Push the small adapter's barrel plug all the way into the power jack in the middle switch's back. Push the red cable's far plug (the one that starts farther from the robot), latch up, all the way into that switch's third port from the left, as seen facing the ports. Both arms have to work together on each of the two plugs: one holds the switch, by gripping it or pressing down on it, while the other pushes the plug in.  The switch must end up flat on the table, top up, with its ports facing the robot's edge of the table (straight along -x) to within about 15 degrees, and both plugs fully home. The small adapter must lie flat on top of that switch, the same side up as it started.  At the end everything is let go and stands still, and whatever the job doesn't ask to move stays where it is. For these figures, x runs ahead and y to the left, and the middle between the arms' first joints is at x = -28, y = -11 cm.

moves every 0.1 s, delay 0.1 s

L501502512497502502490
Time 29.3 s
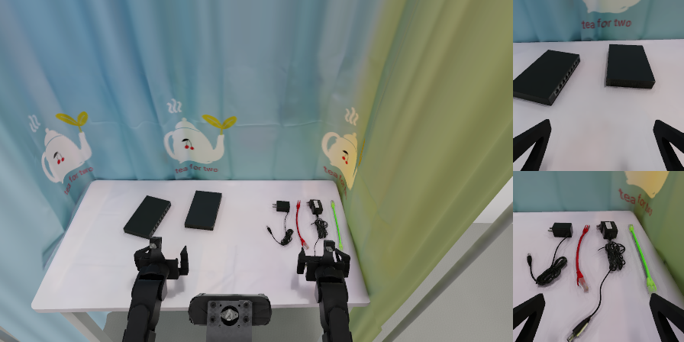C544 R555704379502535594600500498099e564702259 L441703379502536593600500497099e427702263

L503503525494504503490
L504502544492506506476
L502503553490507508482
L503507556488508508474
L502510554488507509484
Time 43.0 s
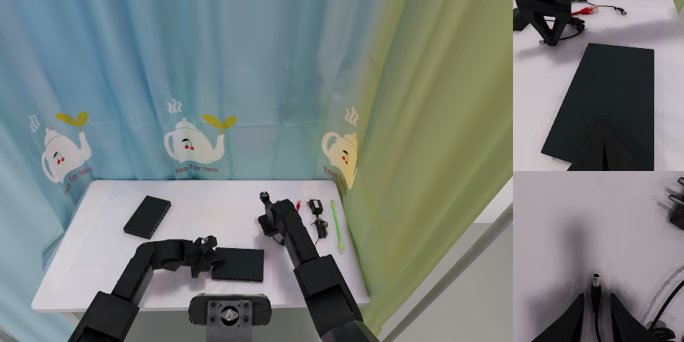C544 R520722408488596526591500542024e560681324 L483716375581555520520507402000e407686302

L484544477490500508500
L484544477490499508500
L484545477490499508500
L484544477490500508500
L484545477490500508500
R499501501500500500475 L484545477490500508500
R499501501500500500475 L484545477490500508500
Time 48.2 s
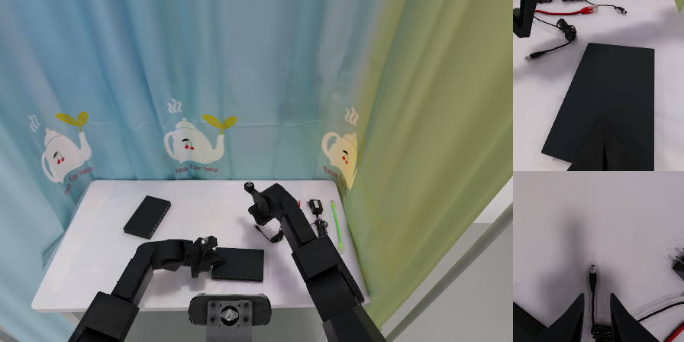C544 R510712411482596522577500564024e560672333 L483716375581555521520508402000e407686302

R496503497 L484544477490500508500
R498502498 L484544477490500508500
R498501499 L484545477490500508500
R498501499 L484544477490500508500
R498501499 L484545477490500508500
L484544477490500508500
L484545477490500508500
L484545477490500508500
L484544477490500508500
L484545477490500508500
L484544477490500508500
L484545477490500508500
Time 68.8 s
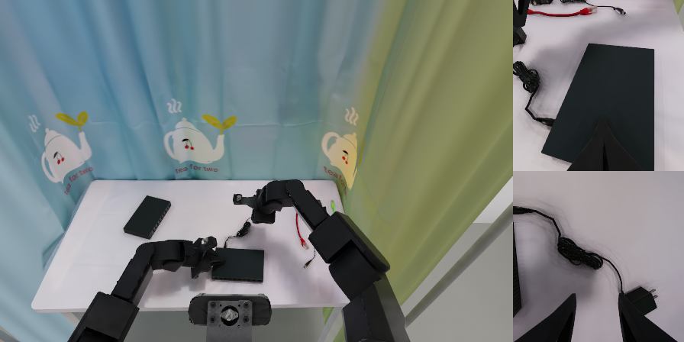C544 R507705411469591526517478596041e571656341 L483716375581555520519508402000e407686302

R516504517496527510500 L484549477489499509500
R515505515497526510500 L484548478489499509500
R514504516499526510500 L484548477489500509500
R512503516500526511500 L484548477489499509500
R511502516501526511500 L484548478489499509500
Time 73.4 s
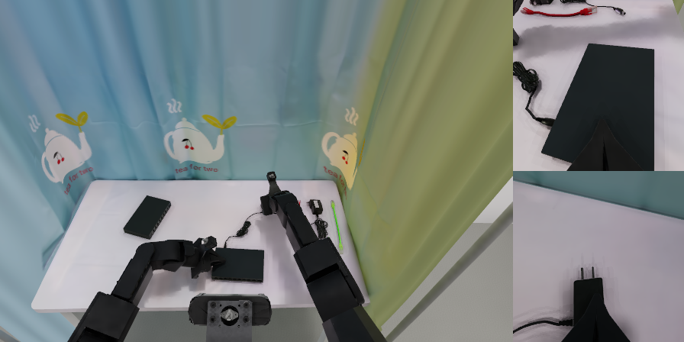C544 R519715435479573565595500531000e560672333 L483716375581555520519508402000e407686302

R499517492496500498500 L484548477489500509500
R499517492496500498500 L484548478489499509500
R499517492496500498500 L484548478489499509500
R500516492496499498500 L484548478489499509500
R500517492496499498500 L484548478489499509500
R499516492496500498500 L484548477489499509500
R499516492496500499500 L484548477489499509500
R499516492496499499500 L484548477489500509500
R499516492496499498500 L484548477489500509500
R499516492496500498500 L484548478489499509500
R499509493497500499500 L484548478489499509500
R499501494498499499500 L484548478489499509500
R497496497499498500514 L484548478489499509500
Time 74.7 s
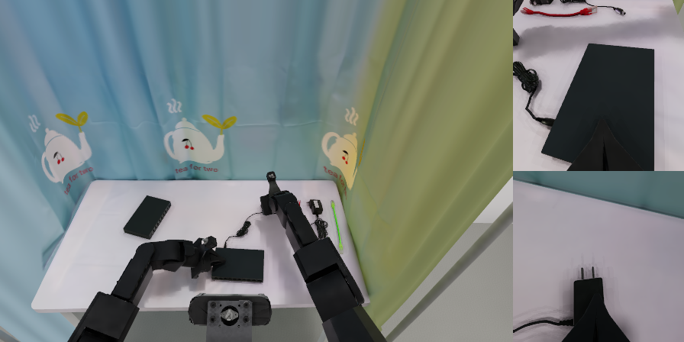C544 R519715434480575563595500530000e560672333 L483716375581555520519508402000e407686302

R496491500501497500514 L484548477489499509500
R495491503500497500540 L484548477489499509500
R492491506500496500540 L484548477489500509500
R489491507499495499531 L484548477489500509500
R489492507499496499512 L484548478489499509500
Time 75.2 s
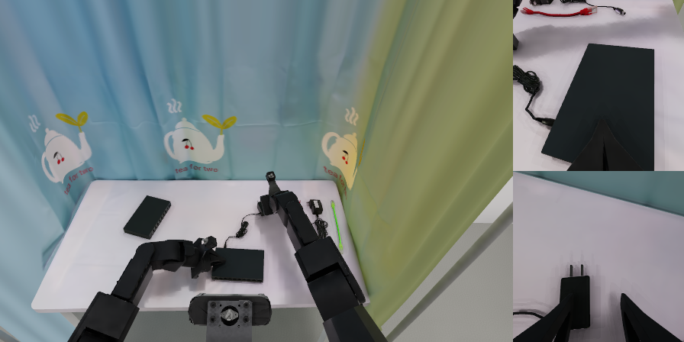C544 R519715434478577561594499534052e561671333 L483716375581555520519508402000e407686302

R489492505 L484548478489499509500
R488492503 L484548478489499509500
R488492502501498502500 L484548478489499509500
R488492502501498502500 L484548477489499509500
R488492502 L484548477489499509500
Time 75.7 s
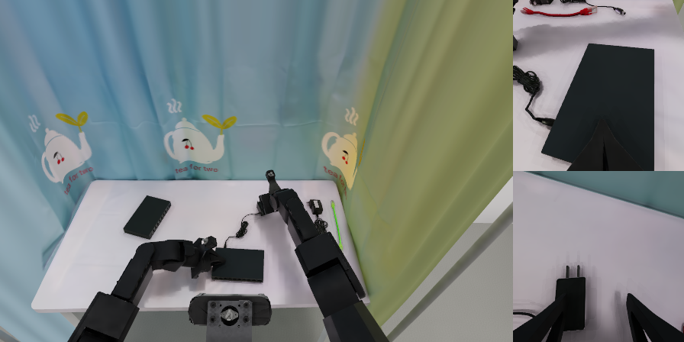C544 R519715435478577559594500535055e560669335 L483716375581555520519508402000e407686302

R490492503 L484548477489500509500
R493492503 L484548477489500509500
R498495502 L484548478489499509500
R500498501 L484548478489499509500
L484548478489499509500
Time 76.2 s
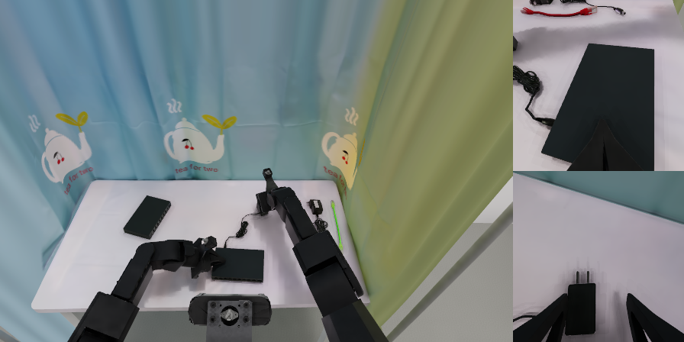C544 R516713435477577560593500537055e559668336 L483716375581555520519508402000e407686302

L484548478489499509500
R493500498501500500506 L484548478489499509500
R486501496501500500506 L484548477489499509500
R485501495 L484548477489499509500
R487508495 L484548477489500509500
R496514495 L484548477489500509500
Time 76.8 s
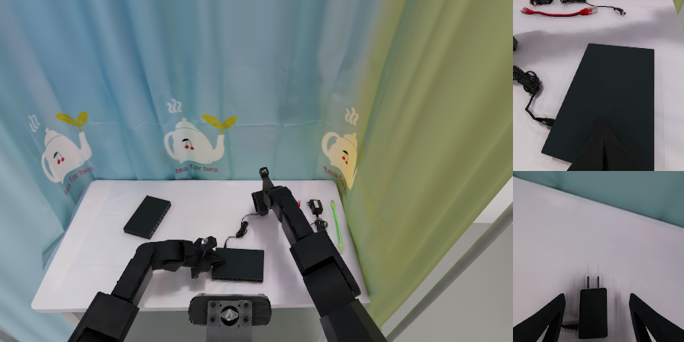C544 R512711435475575561593501537060e558669336 L483716375581555520519508402000e407686302

R500519495 L484548478489499509500
R501517494 L484548478489499509500
R500516494 L484548478489499509500
R499514496 L484548478489499509500
R500516496 L484548477489499509500
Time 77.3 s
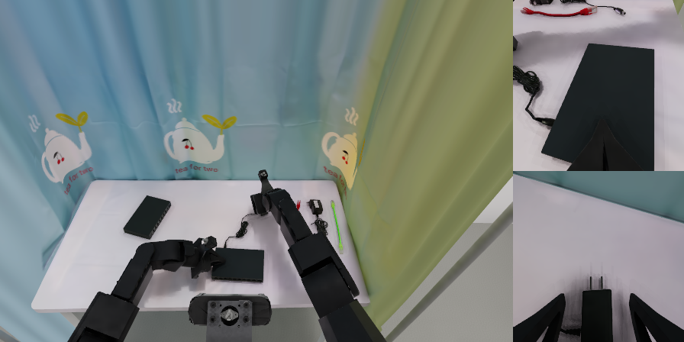C544 R512715435475575561593501536060e557669336 L483716375581555520519508402000e407686302

R500516496 L484548477489499509500
R500513496 L484548477489499509500
R500509497 L484548477489500509500
R499506497 L484548477489500509500
R499505498 L484548478489499509500
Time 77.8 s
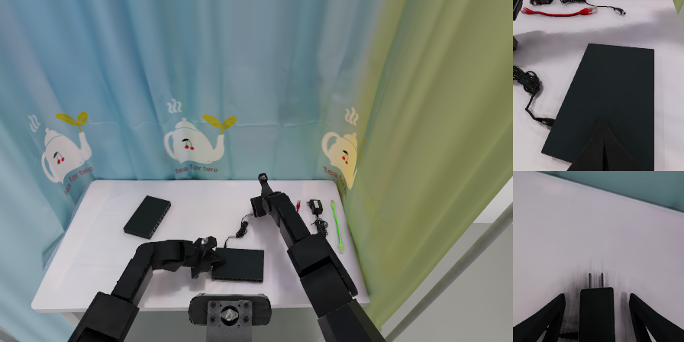C544 R512718435476576561593501536060e556669336 L483716375581555520519508402000e407686302

R499505498 L484548478489499509500
R499505497 L484548478489499509500
R499503498 L484548478489499509500
R500503498 L484548478489499509500
R500503498 L484548477489499509500
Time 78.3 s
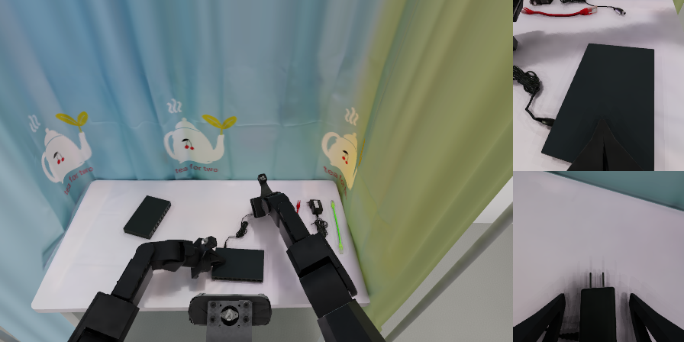C544 R512719435476576561593500536060e556669336 L483716375581555520519508402000e407686302

R500502498 L484548477489500509500
L484548477489500509500
L484548478489499509500
L484548478489499509500
L484548478489499509500
R500499501500500500460 L484548477489499509500
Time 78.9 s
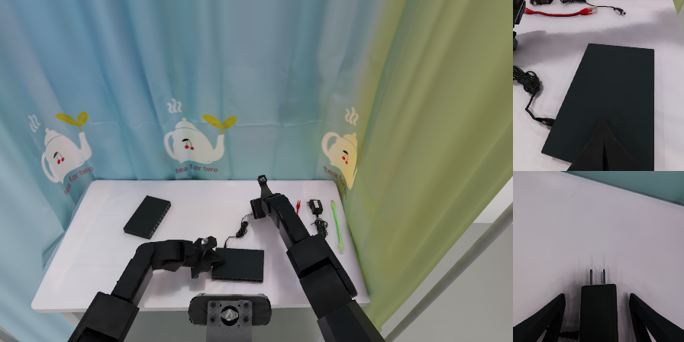C544 R512720434476576560593500537060e556669336 L483716375581555520519508402000e407686302

R500499501500500500460 L484548477489499509500
R500500501500500500460 L484548477489500509500
R500499501500500500470 L484548477489500509500
R500499501500500500470 L484548478489499509500
R500499501500500500470 L484548478489499509500
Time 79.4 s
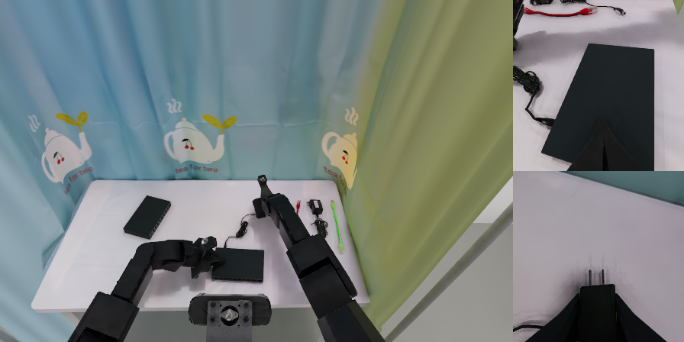C544 R512720434476576560593500537030e556670335 L483716375581555520519508402000e407686302

L484548478489499509500
L484548478489499509500
L484548477489499509500
L484548477489499509500
L484548477489500509500
L484548477489500509500
L484548478489499509500
L484548478489499509500
R500484496500502500490 L484548478489499509500
R500468493500503500490 L484548478489499509500
R495459482504506502490 L484548478489499509500
R499461473504511501490 L484548477489499509500
R497477464504512502490 L484548477489499509500
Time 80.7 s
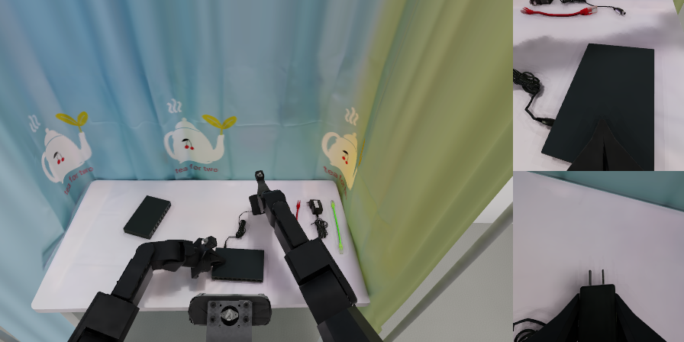C544 R510710426484579560596499527030e555675330 L483716375581555520519508402000e407686302

R495486465504511502490 L484548477489500509500
R491492463502510502490 L484548477489500509500
R489492476503505503490 L484548478489499509500
R486492475503505503490 L484548478489499509500
R494494469501510501490 L484548478489499509500
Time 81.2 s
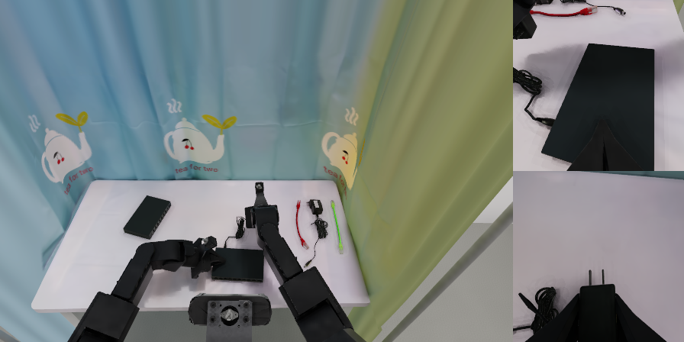C544 R510707412496577564600498508030e553686318 L483716375581555520519508402000e407686302

R488496461501510502490e493515479 L484548478489499509500
R486498472501505502490e498509487 L484548477489499509500
R490495474502504501490 L484548477489499509500
R496493470502510501490 L484548477489500509500
R488497460501510502490 L484548477489500509500
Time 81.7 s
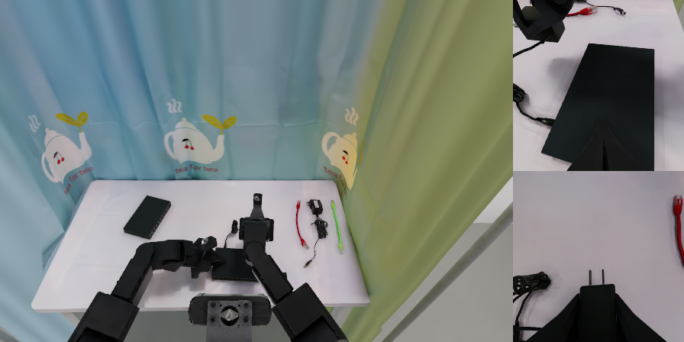C544 R508706398508576565599498489030e550691312 L483716375581555520519508402000e407686302

R485501471500504502490 L484548478489499509500
R489502476501503503490e497505490 L484548478489499509500
R498502478501506501490e501505491 L484548478489499509500
R497503476501504499490 L484548478489499509500
R499507480500504501490 L484548478489499509500
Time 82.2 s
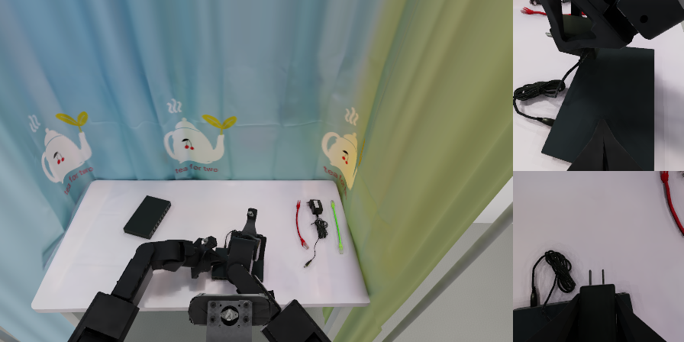C544 R504708385515576564598499479030e545694305 L483716375581555520519508402000e407686302

R497507485 L484548477489499509500
R496505490 L484548477489500509500
R498506491e505502496 L484548477489500509500
R499506492e506501498 L484548478489499509500
R500506494 L484548478489499509500
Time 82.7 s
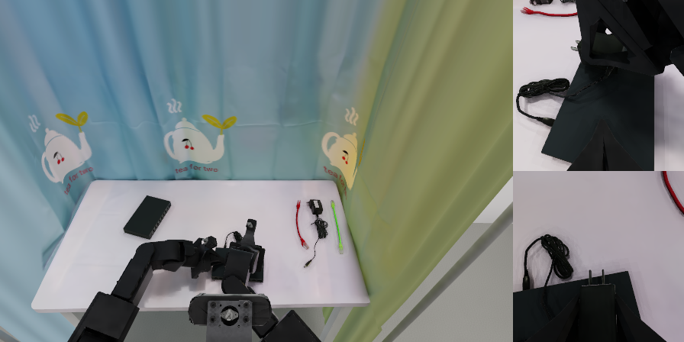C544 R501711380514576564598500478030e545696301 L483716375581555520519508402000e407686302

R506505496 L484548478489499509500
R506508496 L484548478489499509500
R505510496 L484548477489499509500
R505510497 L484548477489499509500
R506509497498500500517e509499503 L484548477489500509500
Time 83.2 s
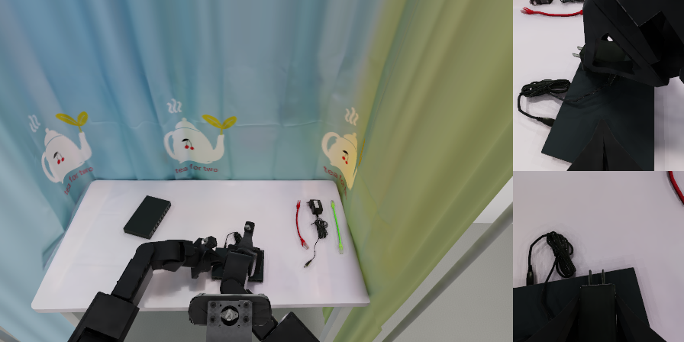C544 R501713380514575565598501478030e545696301 L483716375581555520519508402000e407686302

R506506497498500500517e510498504 L484548477489500509500
R507503499500500498515 L484548478489499509500
R506500501 L484548478489499509500
R505501501 L484548478489499509500
R505501501 L484548478489499509500
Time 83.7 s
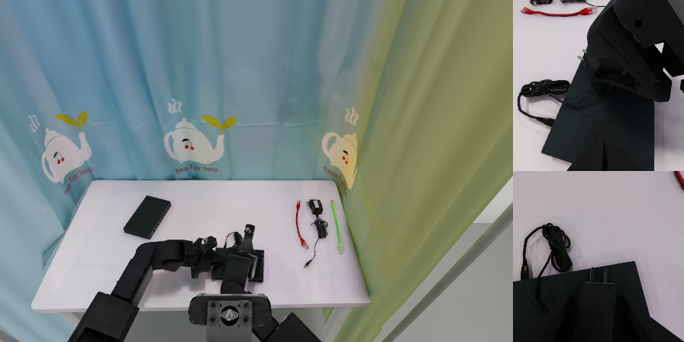C544 R501714379514576564598500478045e546696301 L483716375581555520519508402000e407686302

R505501501 L484548477489499509500
R505501501 L484548477489499509500
R503500500 L484548477489500509500
L484548477489500509500
L484548478489499509500
L484548478489499509500
L484548478489499509500
L484548478489499509500
L484548477489499509500
L484548477489499509500
L484548477489500509500
R500490499 L484548477489500509500
R500479498 L484548478489499509500
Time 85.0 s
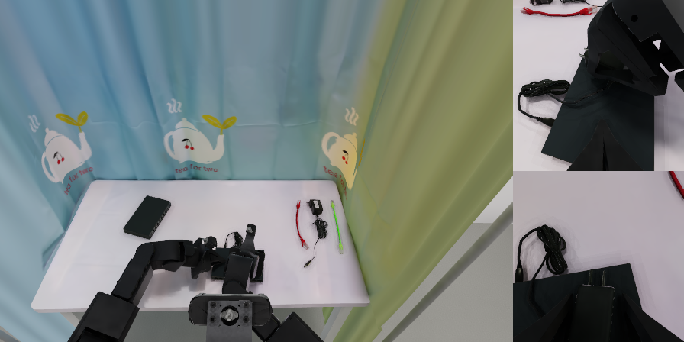C544 R503714378515577562597499478045e547696302 L483716375581555520519508402000e407686302

R500470502 L484549477489499509500
R499463506503499501500 L484549476489499509500
R511474523504500501500 L484549474489499509500
R524488537505501501500 L484550473489500509500
R537498544503504499493e515491515 L484550472489500509500
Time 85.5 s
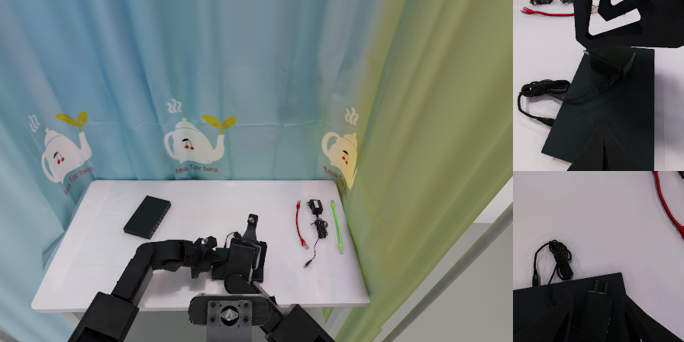C544 R506704384513575565598501479045e550693308 L483716375581555521519508402000e407686302

R541502545502505499493e513491514 L484550471489499509500
R536503544502505500492 L484551470489499509500
R536502545502504499500 L484551469489500508500
R537503545501504500494 L484551470489501509500
R539502544502505499500 L484551470489501509500
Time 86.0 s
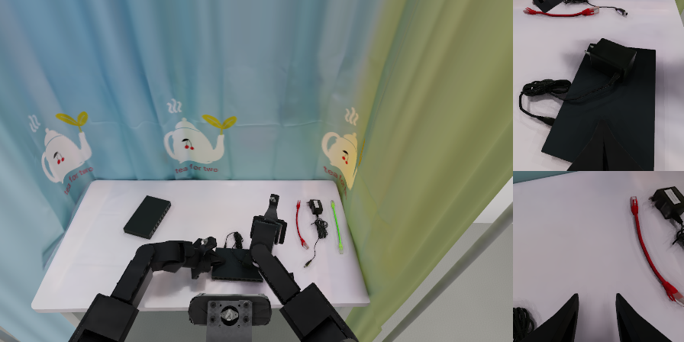C544 R523705406517572567597500475033e557688316 L483716375581554522521508403000e407687301

R537505542501504499500 L484551470488501509500
R535508541500504500500 L483551470488501509500
R534512538500504500500 L484551470488501509500
R532515535 L484551470488501509500
R530520531 L484551470488501509500
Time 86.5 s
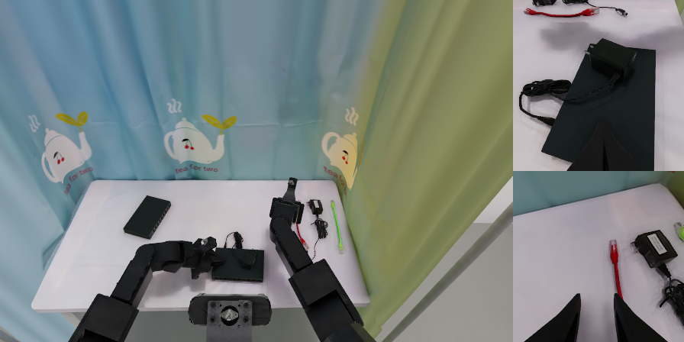C544 R538708426520569569596500473031e560681324 L483716375581554522521508403000e407687301

R530521529 L484551470488501509500
R520514517498502501500 L484551470488501509500
R510507505498502501500 L484551470488501509500
R500502501 L484551470488501509500
R497502500 L484551470488501509500
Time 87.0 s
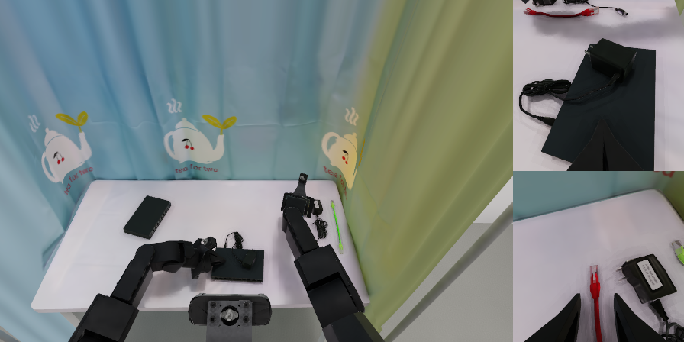C544 R546713433522570568596498471031e561676329 L483716375581554522521508403000e407687301

R497501500 L484551470488501509500
R496501500 L484551470488501509500
R497501500 L484551470488501509500
R497501500 L484551470488501509500
R496501500 L484551470488501509500
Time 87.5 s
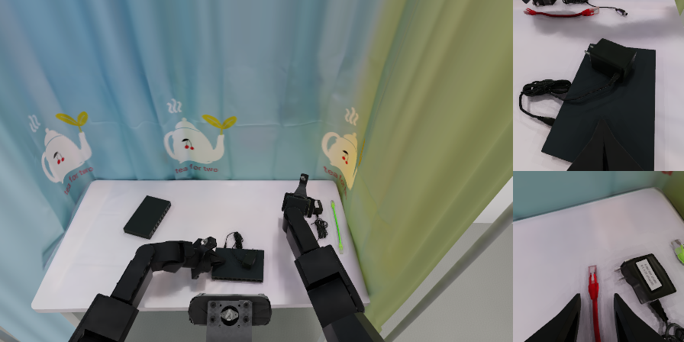C544 R547714433522570568596499470031e560676329 L483716375581554522521508403000e407687301

R496500500 L484551470488501509500
R497500500 L484551470488501509500
L484551470488501509500
L484551470488501509500
L484551470488501509500
R501506505500496500500 L484551470488501509500
R502511510500493500500 L484551470488501509500
